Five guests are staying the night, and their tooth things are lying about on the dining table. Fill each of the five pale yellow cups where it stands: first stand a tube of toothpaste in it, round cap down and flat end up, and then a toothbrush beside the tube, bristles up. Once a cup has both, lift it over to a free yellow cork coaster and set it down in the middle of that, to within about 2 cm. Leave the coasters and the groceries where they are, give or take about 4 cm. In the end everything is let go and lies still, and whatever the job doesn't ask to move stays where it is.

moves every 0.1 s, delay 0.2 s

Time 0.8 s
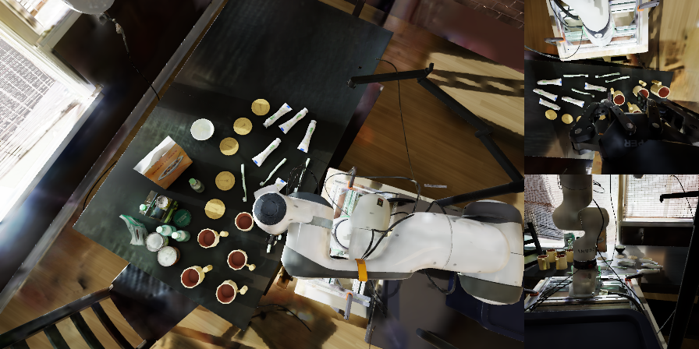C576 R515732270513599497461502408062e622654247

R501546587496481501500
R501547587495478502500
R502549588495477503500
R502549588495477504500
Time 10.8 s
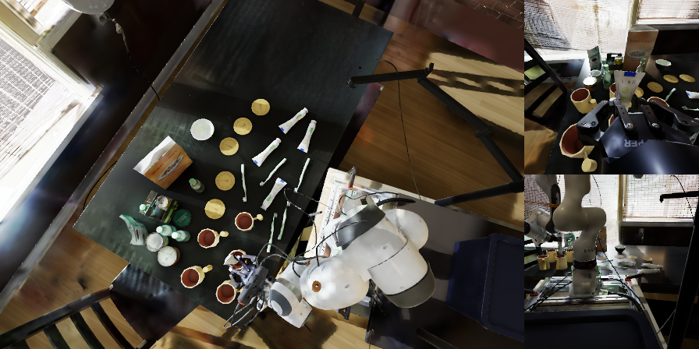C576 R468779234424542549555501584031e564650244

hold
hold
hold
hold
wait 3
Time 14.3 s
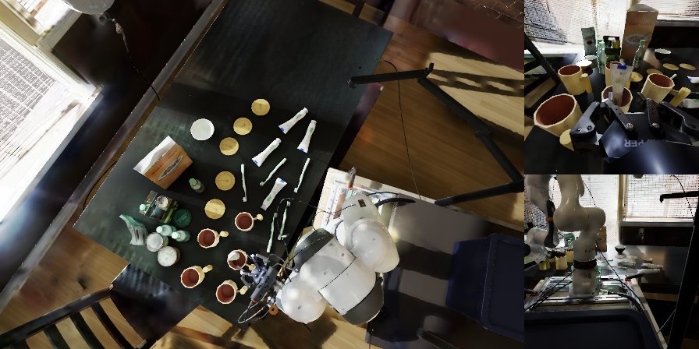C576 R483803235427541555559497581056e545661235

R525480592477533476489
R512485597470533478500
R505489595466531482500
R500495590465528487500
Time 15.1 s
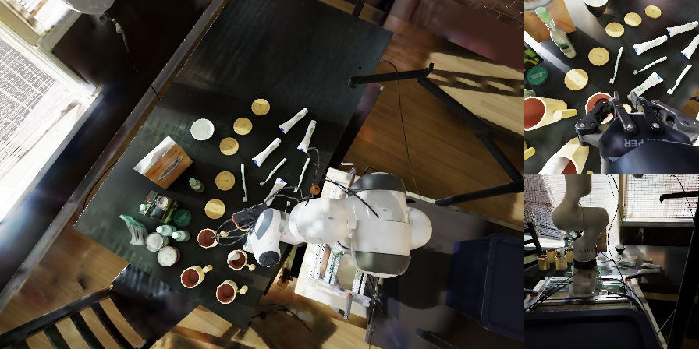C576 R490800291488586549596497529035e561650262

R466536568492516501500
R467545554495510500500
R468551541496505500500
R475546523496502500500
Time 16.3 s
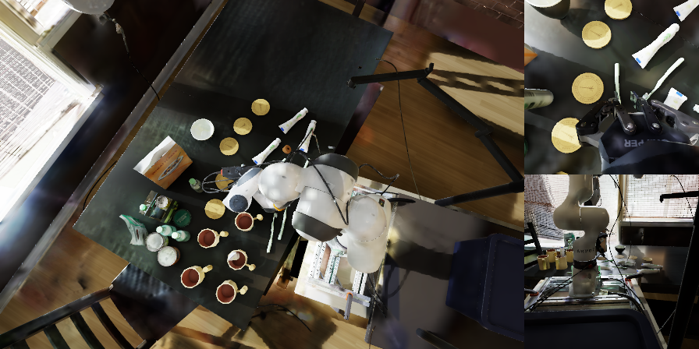C576 R479818320499591542600498506035e538664276

R498499499
hold
hold
hold
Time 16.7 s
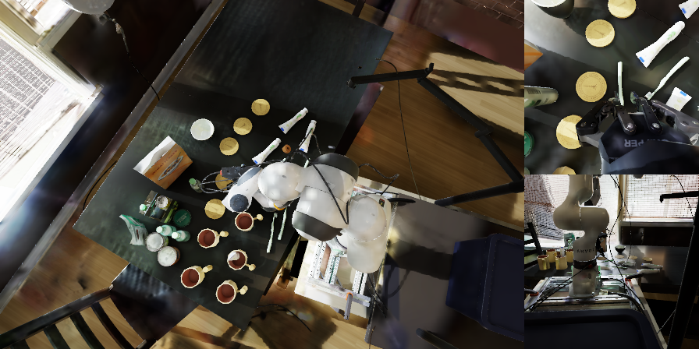C576 R477818319497591541600500507035e538664277

hold
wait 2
R501504499
R501509499
R501521499
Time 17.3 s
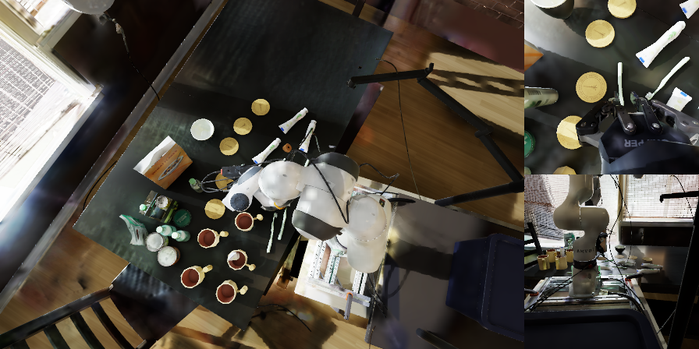C576 R478818319496591541600501507035e538665277

R501533499
R499538501
R497540502
R494532503
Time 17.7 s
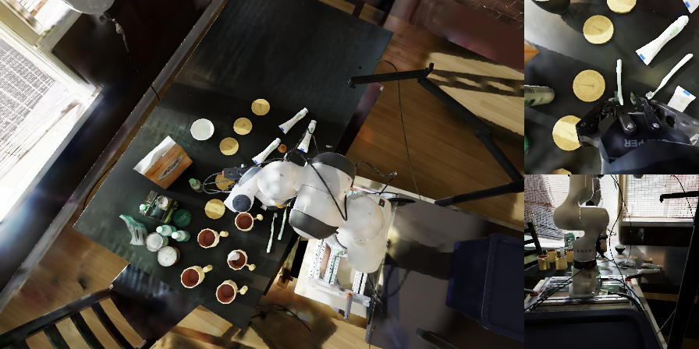C576 R479824318496591540600501507035e535667278

R493524502
R492514502
R493507502
R493503502
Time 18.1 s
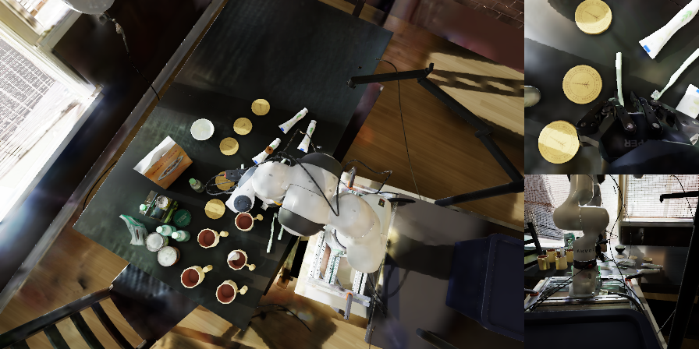C576 R480832319497592540600500506035e530672279

R494502502
R495502502
R496502502
R497502501501500500466
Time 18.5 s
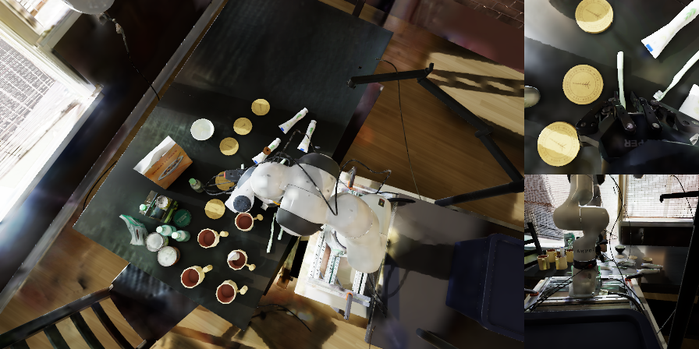C576 R479832319497592540600501506035e529673279

R498502500501500500466
R499502500500501500469
R500501501500501500479
R500500501500500499488
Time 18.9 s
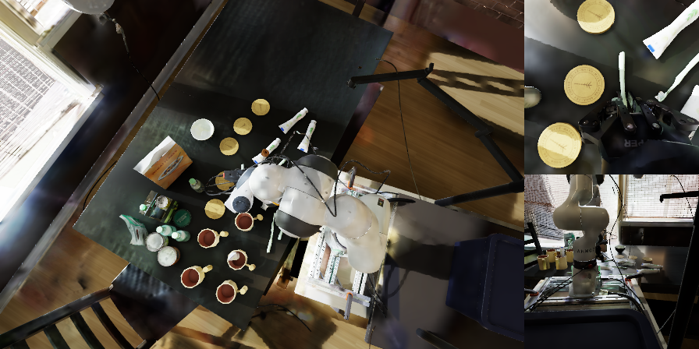C576 R478832319497591541600501507012e528674279

R501500501500500499490
R501493500500500499490
R501485500500500499490
R502462498500502500490
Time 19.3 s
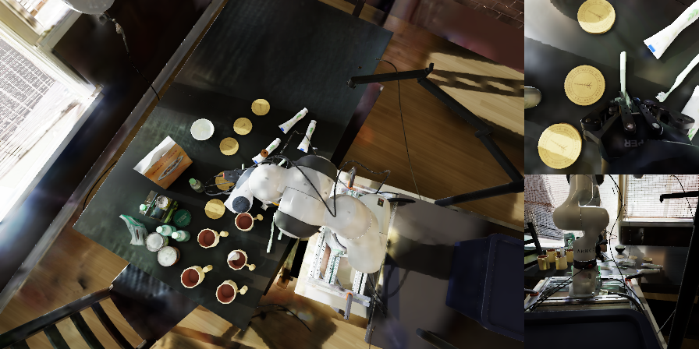C576 R478832319497591541600501506011e528674278

R503439496500503501490
R510417484501512508490
R520402472501521513490
R530406458501531520490
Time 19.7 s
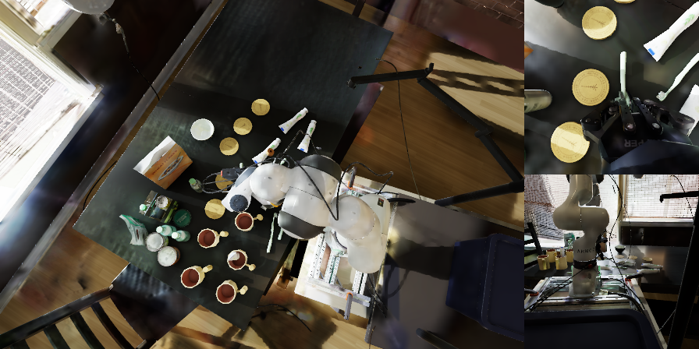C576 R474823319495591540600505501011e535668276

R536414448501539525490
R539429439500543528490
R538440436500544531490
R536450435500544533490
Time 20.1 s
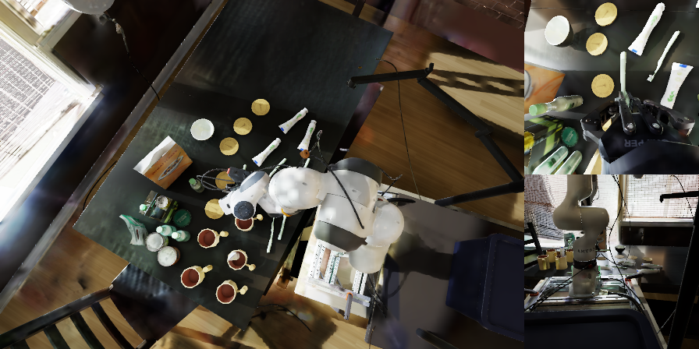C576 R476800306486590542590529467011e553654269

R534456437500544534490
R531461436500544537490
R529463436500543538490
R526465436501542540490
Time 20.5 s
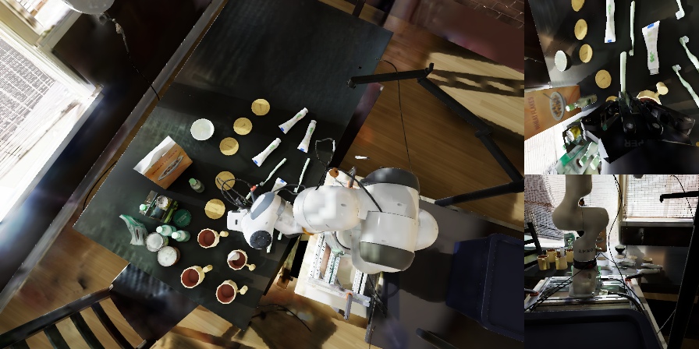C576 R482788282476585547548552429011e572647260

R524467436501542542490
R520469435499541544490
R518471434498540545490
R511474434496538547490
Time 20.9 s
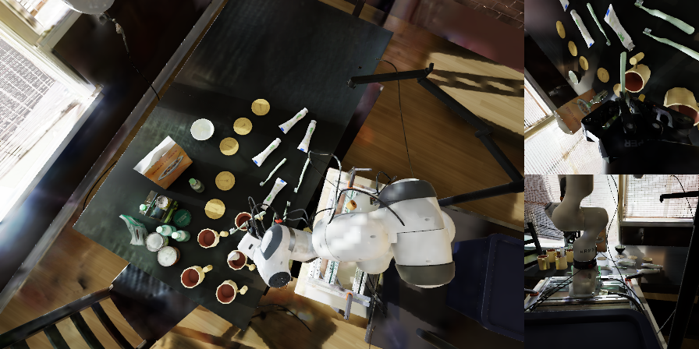C576 R485782263465576555501558419011e581645254

R503476434494536548490
R485481435492531546490
R471488436490528544490
R458502449492521532490
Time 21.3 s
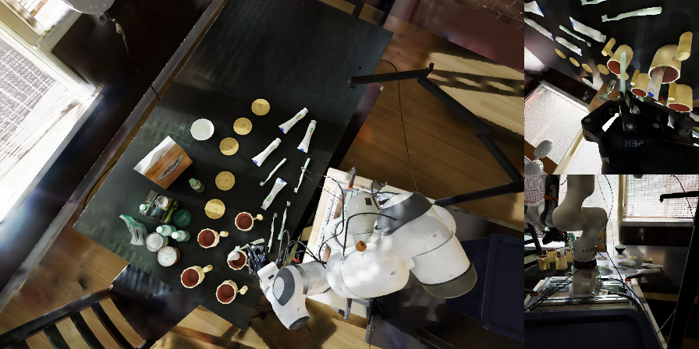C576 R486774241452561563449538423011e580646248

R449514463495515522490
R458522482498510512490
R470525494501507506490
R484518502503505502490
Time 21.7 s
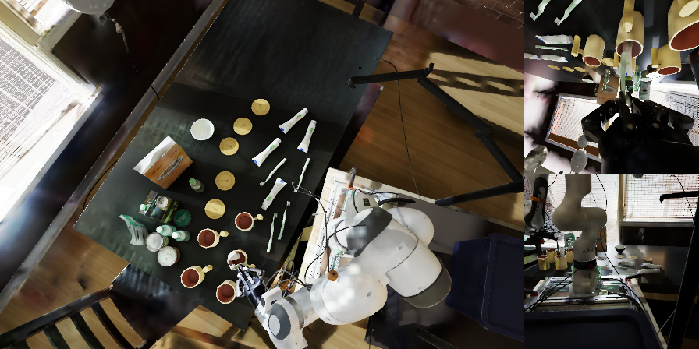C576 R474774225445553565429512430011e566650243

R492508506504503501490
R496499507504502501490
R498493507504501501490
R499491508504500501490
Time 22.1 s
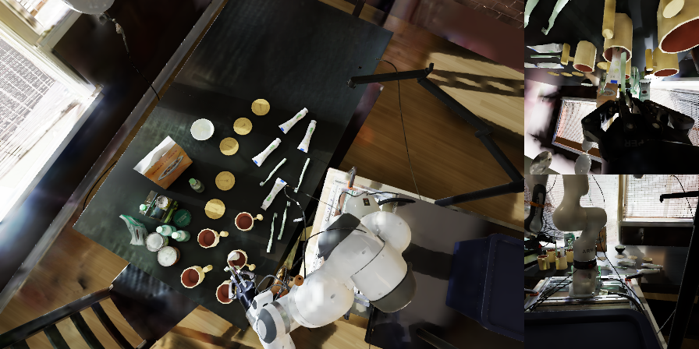C576 R471781224447553566426510433011e555654240

R499492508504500501490
R500493507504500500490
R501495505
R501497503
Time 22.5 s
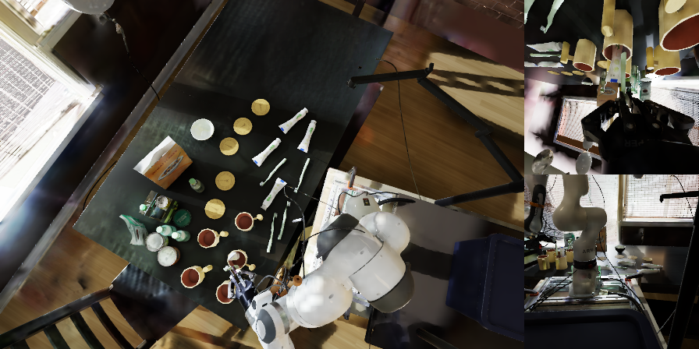C576 R470780225447551567426510434011e554654240

R501498501
hold
hold
hold
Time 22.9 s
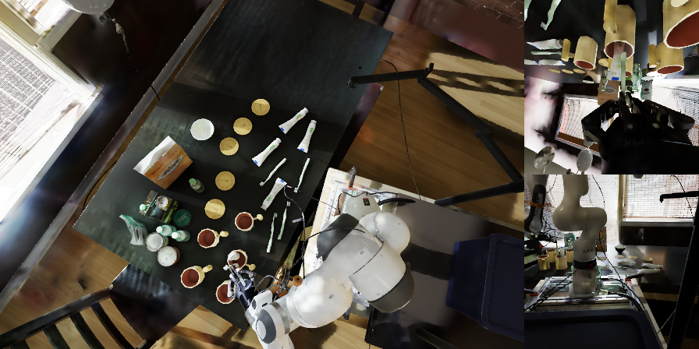C576 R470779226447550568426511434011e554654240

hold
hold
hold
R501504500
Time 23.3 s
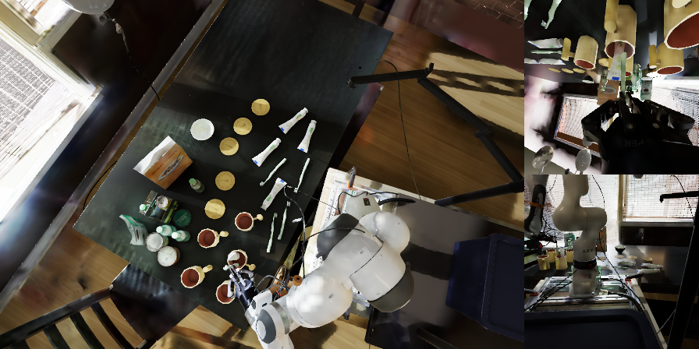C576 R470779226447550568426512434011e554654240

R500508501500499499490
R500522500501498498490
R500535499502498496490
R499551498501499497490
R498562497
R496562497
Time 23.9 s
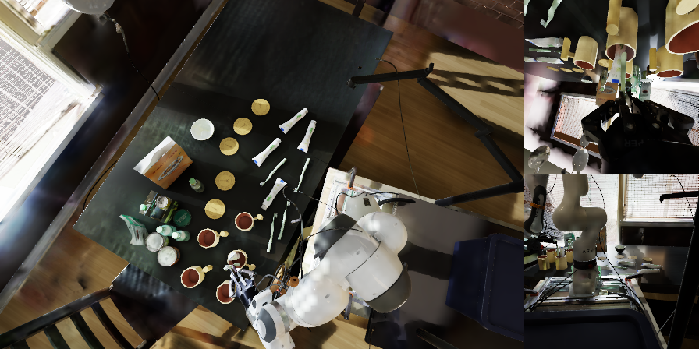C576 R471784226446550567429516431011e550656240

R495559496
R495546495
R495534495
R495522495
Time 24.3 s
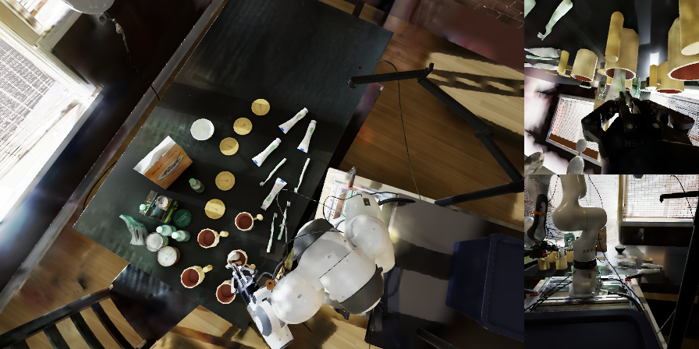C576 R471799227447552567429517431011e540663238

R495513495
R496509496500501503522
R497507497500501503522
R498507498500501503521
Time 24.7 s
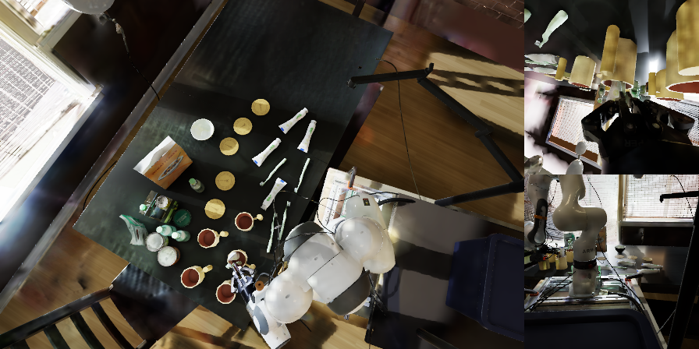C576 R470803226448552568429518432011e536666236

R498507498500501502512
R502505494
R507502489
R516496481499500500500
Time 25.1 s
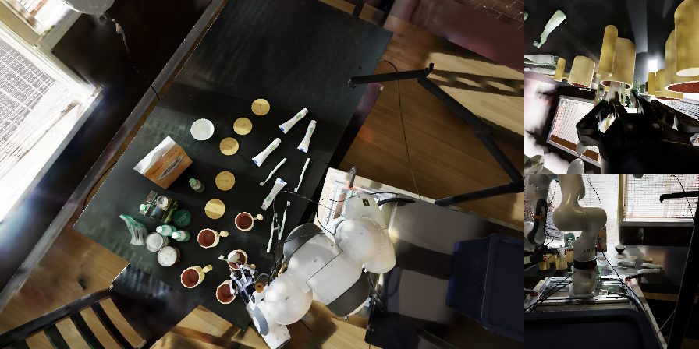C576 R470803225447551568429517432033e536667235

R525491475498500499500
R529489484493497496500
R528488495488493492500
R527489514480488488540
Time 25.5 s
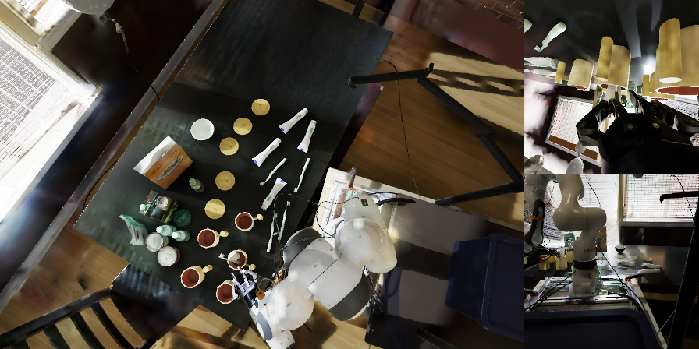C576 R474804218445552566431516430033e538666235

R527488529475484484540
R521491535476482484540
R518495535479482485540
R515500526485486489535
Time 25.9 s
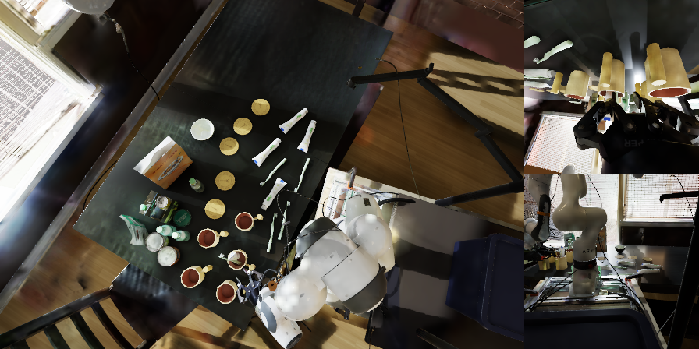C576 R478805221446573541443505418059e546658243

R512505515490490491525
R511504505494494494516
R510502500496496496507
R509500498498497497500
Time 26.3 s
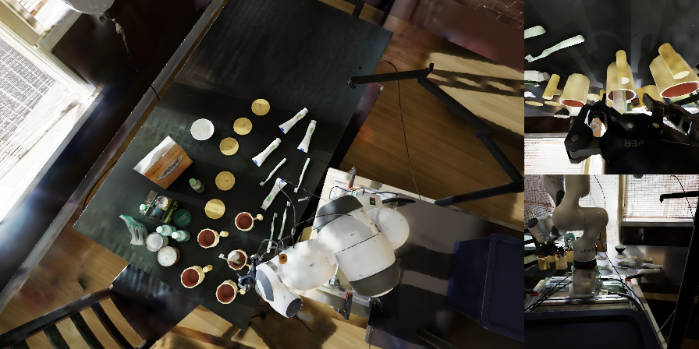C576 R479806227448580530450500413089e551654249

R509500500498498497500
R509500500498498497500
R509500500498498497500
R507499502
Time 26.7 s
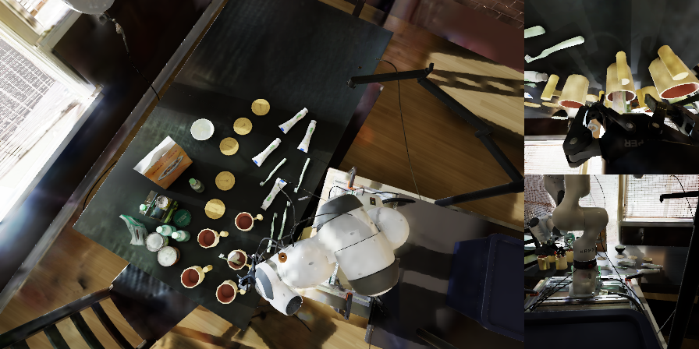C576 R480806226448581528451500413089e551654250

R504497503
R501496503
R500495501
R500496500
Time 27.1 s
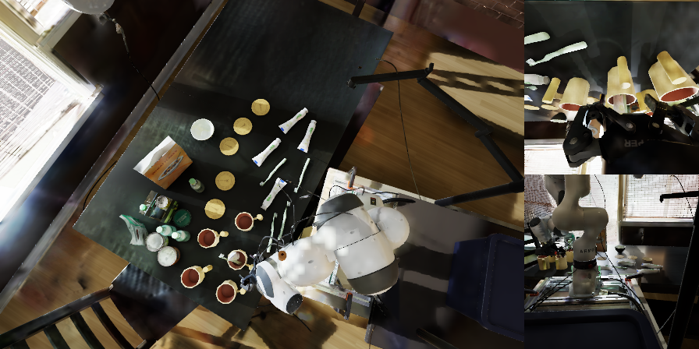C576 R481807226450583527452500412089e551654250

R500497499
hold
hold
hold
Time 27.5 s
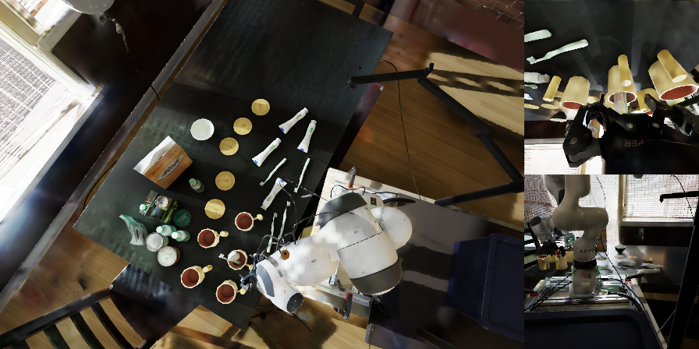C576 R481806227450582527453500412089e552653250

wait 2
R499514500
R498526500
R493534501
R488538502
R480532504
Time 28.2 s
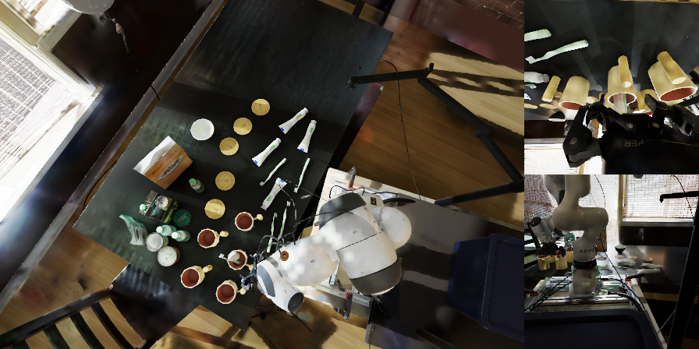C576 R482808227449582526455500411089e550654251

R474524507
R471517510
R471512511
R474511510
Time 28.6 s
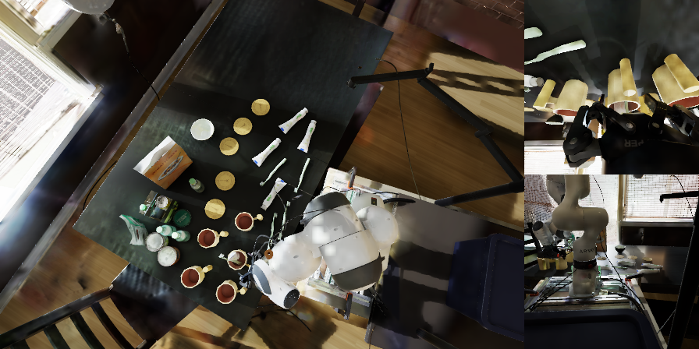C576 R478814229450582526454500411089e543658252

R478510509
R483511507
R487511505e485510510
R491511502e486510509
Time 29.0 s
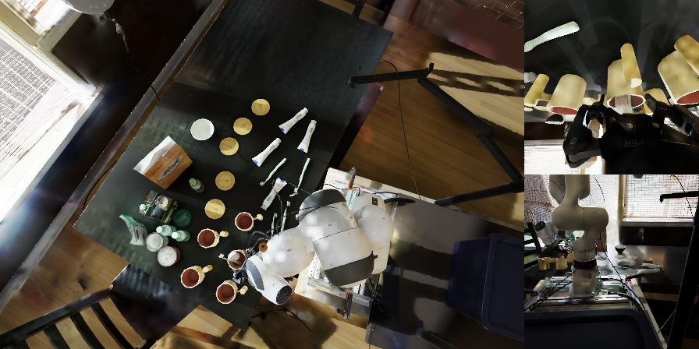C576 R472813232449581527452500412089e541659254

R493510500
R494510498500499499460
R495510497500499499460
R496510497500499499460
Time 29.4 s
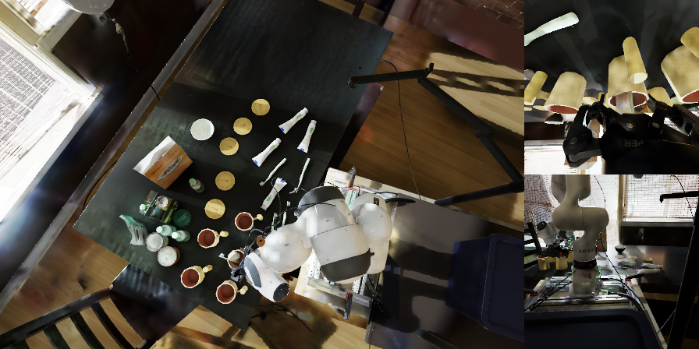C576 R471814233449582527453500412084e540660255

R496510498500499499460
R496500498500499499460
R497491498500500499460
R501463507
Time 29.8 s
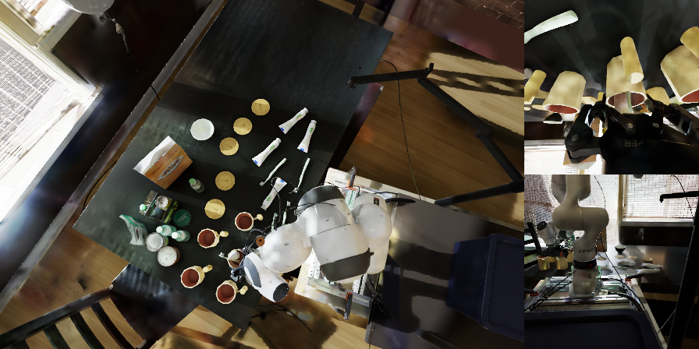C576 R470814233449582527453500412081e541660256

R504436515
R508413539500503501490
R515398561501504503490
R523407586501509504490
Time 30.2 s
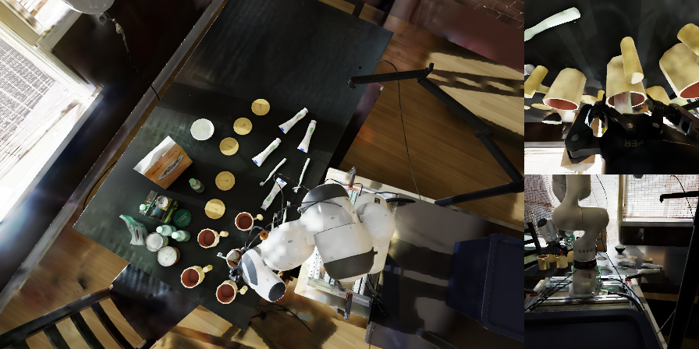C576 R468806235453584526453501412081e548656257

R528421601502513505490
R530445609501519504490
R529464609500524503490
R526483608499527502490
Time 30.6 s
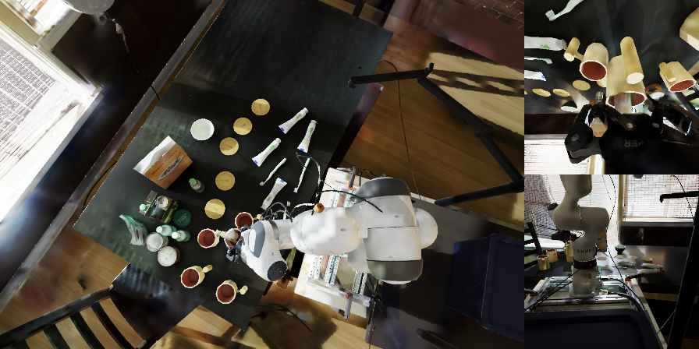C576 R471785263454583532444502417081e569647258

R521494605499529502490
R516503604499529502490
R511508605499528502490
R506513608500527503490
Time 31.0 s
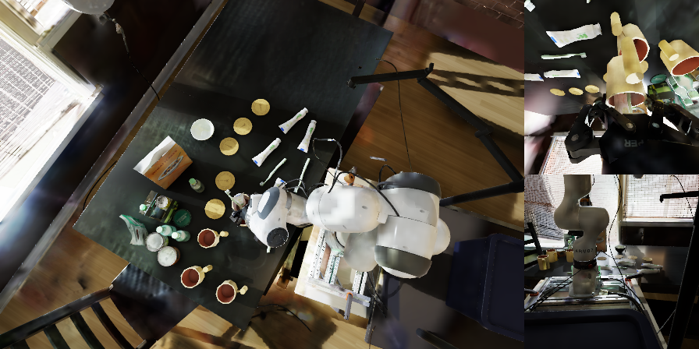C576 R479782298465583544423502436081e574646262

R503517609500527503490
R502520610501526503490
R501521610501524503490
R500521611501522503490
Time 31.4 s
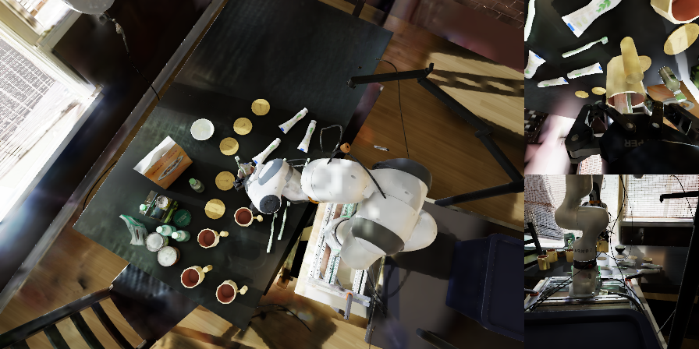C576 R484787330478583551409502458081e567649273

R500521612501521503490
R501520612501520503490
R501519611500519503490
R502516611500517503490
